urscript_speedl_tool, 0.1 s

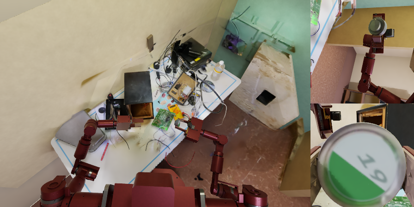R 142 994 400, -94 -5 35, 35 3 94, 49. L -97 975 397, 96 24 12, 25 -97 -3, 74. Camera 1198, 0 88 48, 100 0 0

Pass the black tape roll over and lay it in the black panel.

speedl(in_tool([0.086, -0.148, 0.215, 0.15, 0.55, -0.15]), a=5) # right
rq_move(236) # right
speedl(in_tool([-0.077, 0.052, 0.122, -0.81, -0.18, -0.15]), a=5) # left
rq_move(0) # left
